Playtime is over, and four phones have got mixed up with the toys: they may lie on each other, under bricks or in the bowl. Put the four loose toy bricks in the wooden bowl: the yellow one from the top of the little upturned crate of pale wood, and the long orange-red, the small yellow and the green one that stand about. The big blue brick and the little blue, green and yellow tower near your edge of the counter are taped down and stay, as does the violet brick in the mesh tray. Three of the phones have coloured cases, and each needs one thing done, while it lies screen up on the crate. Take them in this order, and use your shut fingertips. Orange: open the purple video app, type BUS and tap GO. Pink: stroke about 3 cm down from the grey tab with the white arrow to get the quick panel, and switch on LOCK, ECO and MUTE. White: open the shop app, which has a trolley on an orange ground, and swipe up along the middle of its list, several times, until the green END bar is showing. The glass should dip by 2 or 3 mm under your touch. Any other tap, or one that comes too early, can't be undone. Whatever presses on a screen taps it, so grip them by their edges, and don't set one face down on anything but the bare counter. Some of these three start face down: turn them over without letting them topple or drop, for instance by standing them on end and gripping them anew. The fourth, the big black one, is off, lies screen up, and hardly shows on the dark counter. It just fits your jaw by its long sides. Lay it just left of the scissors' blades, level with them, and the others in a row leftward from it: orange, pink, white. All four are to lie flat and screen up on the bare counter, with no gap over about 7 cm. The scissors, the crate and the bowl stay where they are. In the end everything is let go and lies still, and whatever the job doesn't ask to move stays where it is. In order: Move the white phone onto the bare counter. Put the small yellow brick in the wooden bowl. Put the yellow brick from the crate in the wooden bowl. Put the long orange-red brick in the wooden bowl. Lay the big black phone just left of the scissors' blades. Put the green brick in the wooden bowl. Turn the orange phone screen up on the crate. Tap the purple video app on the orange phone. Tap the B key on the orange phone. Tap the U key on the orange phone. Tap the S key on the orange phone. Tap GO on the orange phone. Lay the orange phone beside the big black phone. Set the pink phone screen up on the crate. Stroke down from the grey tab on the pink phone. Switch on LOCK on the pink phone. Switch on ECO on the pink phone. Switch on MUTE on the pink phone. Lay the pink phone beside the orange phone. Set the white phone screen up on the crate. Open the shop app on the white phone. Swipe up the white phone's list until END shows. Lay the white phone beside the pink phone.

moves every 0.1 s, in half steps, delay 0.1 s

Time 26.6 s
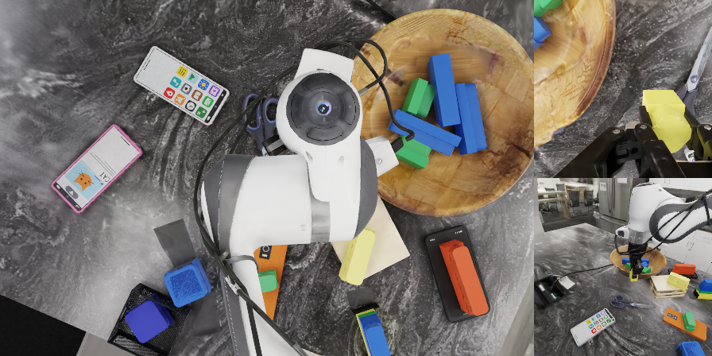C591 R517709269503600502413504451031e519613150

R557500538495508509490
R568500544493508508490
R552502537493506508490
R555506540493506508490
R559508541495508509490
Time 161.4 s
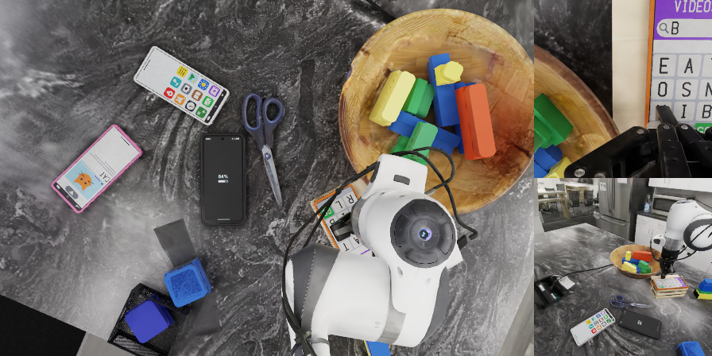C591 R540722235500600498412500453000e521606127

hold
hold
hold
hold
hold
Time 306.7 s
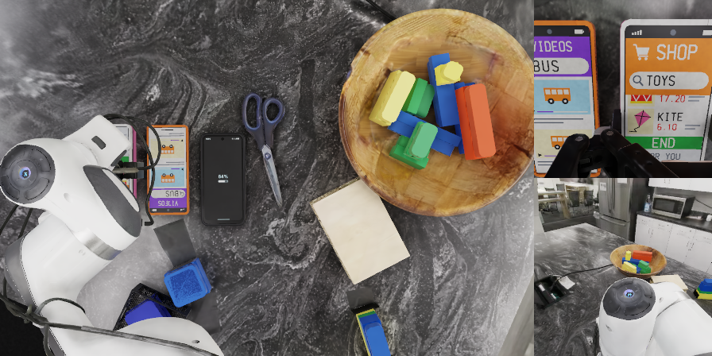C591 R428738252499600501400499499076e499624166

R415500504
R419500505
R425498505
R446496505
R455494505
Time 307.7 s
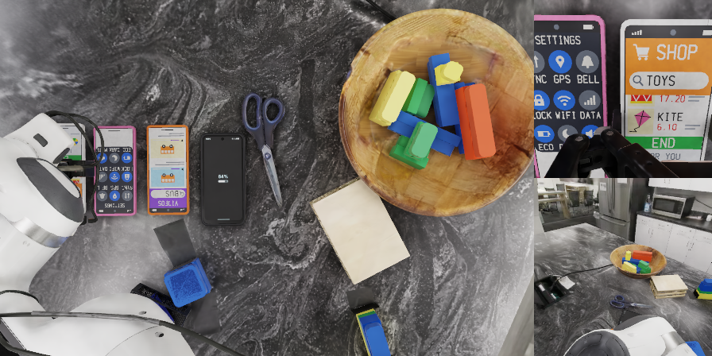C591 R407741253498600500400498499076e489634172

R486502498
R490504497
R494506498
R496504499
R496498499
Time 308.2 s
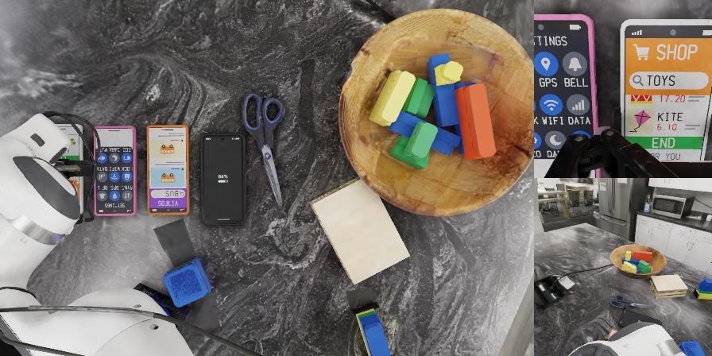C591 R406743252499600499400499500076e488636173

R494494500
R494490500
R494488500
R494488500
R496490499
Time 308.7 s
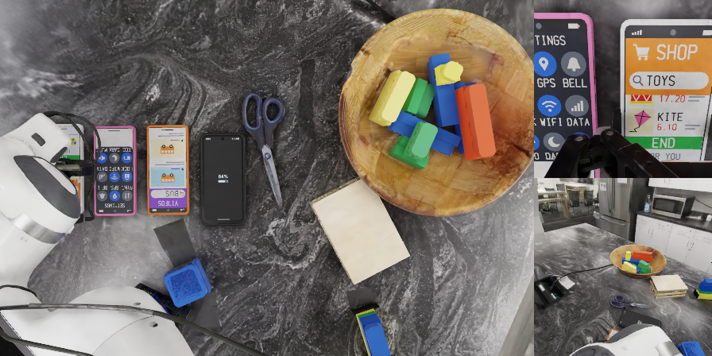C591 R405744253499600499400499500076e487637174

R499494498
hold
hold
hold
hold
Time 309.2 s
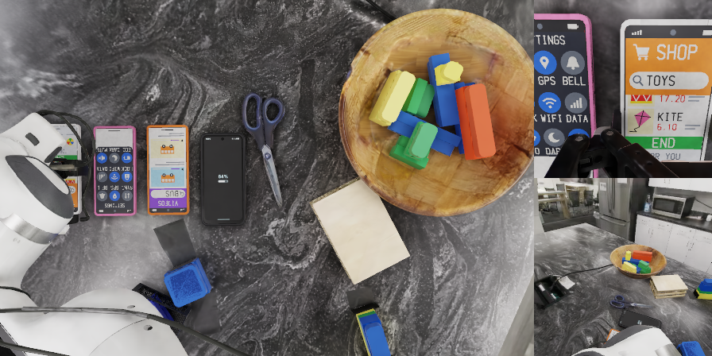C591 R405743253501600499400501499076e486637173

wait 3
R499502498
R499506498
R499508498
R499510498
R498508499
R498506499
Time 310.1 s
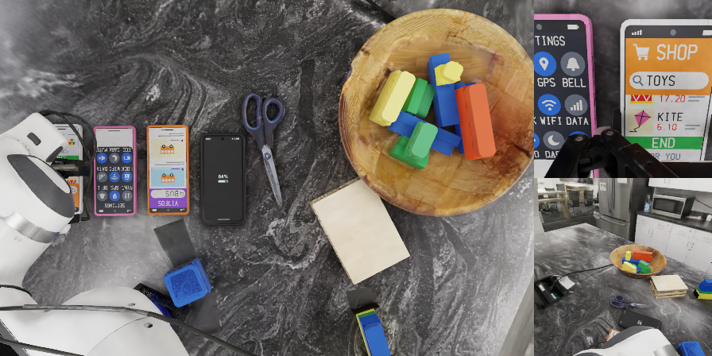C591 R405744252501600498400501499076e486638174

R498504501
hold
R498502501501500502514
R498502501501500502512
R498502501501500502512
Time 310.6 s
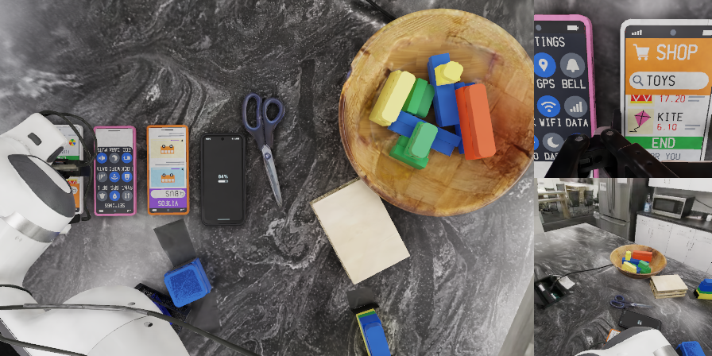C591 R405744252501600498400501499079e486638174

R498502501501500502506
hold
hold
hold
R503504497
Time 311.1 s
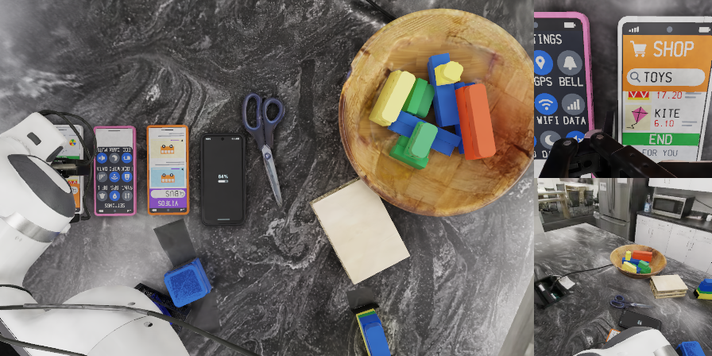C591 R405744253500600499400500499088e486638174

R503504497
R503504497
hold
R502488499
R501474498
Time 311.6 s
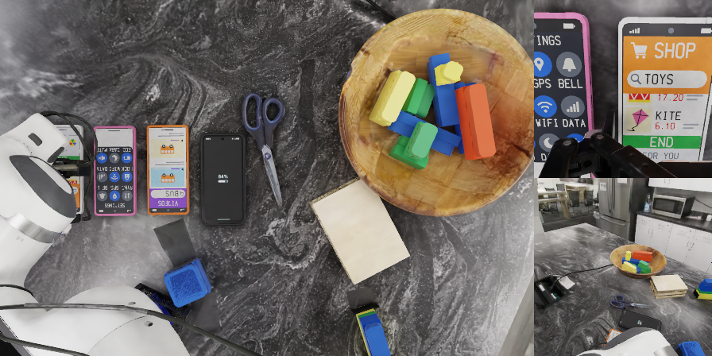C591 R405745253500600499400500499088e486637174

R515462500
R527454500
R557454498
R581458493
R593460489
R590462486
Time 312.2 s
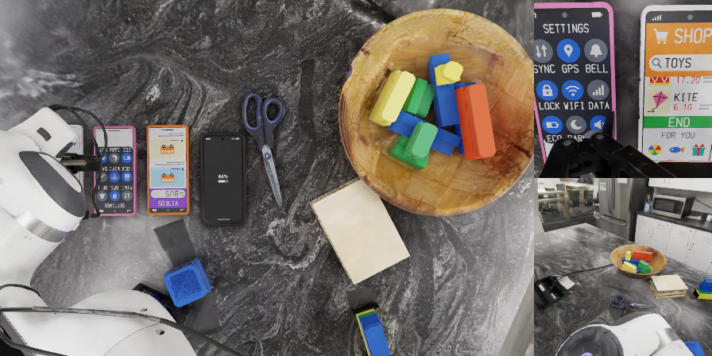C591 R412740255500600500400500501088e489634172

R574464483
R558466480
R541472481
R533476481
R526480483
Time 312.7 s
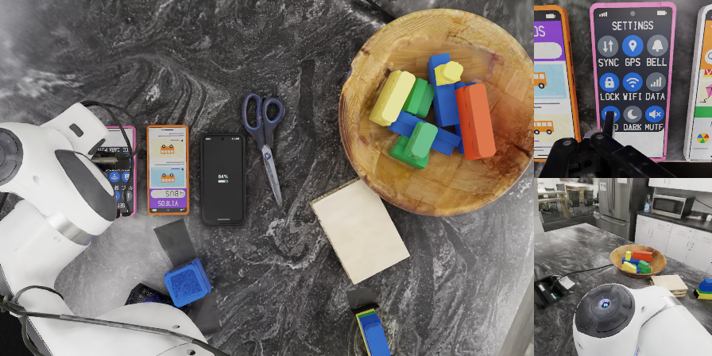C591 R424736256501600500400501501088e495628169

R523480486
R522480488
R522480488
R521480487
R520480489
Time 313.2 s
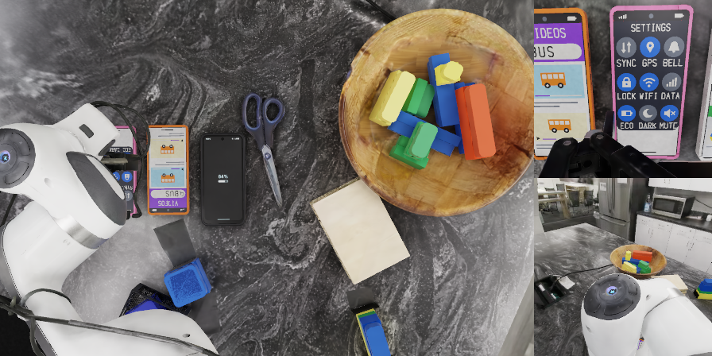C591 R428734255501600499400501501088e497626167

R514482488
R508486488
R503488489
R502488488
R501488490
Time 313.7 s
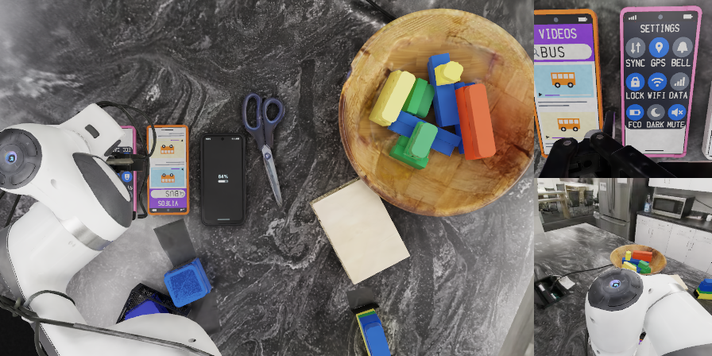C591 R430733255501600499400501501088e498625166

R501488490
R502488492
R502492494
R501496496
hold
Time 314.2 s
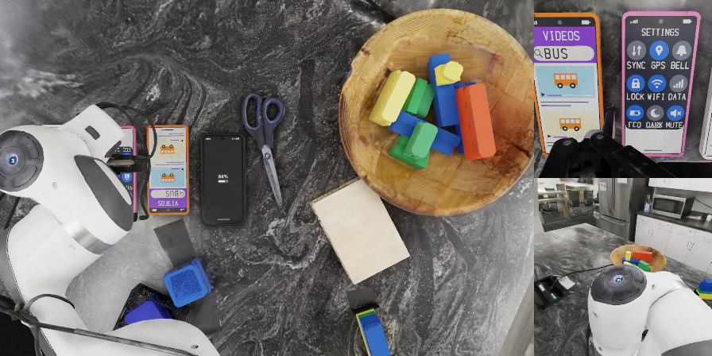C591 R430732254500600499400500500088e499624165

hold
hold
hold
hold
hold
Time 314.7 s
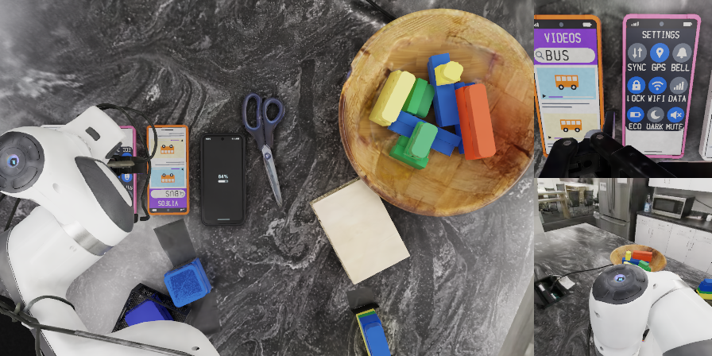C591 R430732254500600499400500499088e499623164

hold
hold
hold
hold
hold
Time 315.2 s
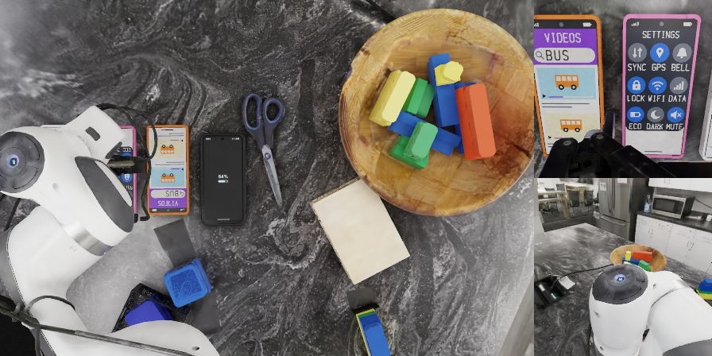C591 R430732254500600499400500499088e499623164

hold
hold
hold
hold
hold
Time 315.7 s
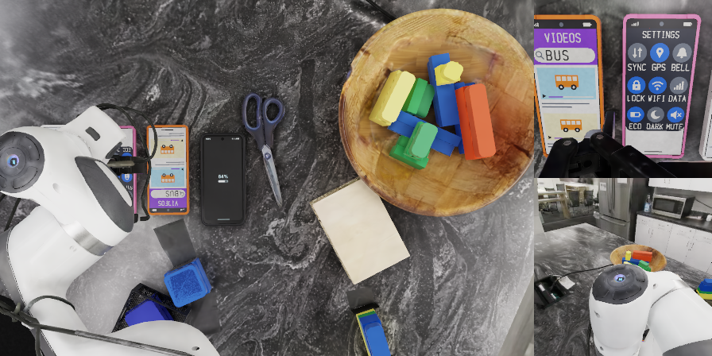C591 R430732254500600499400500499088e499623164

done
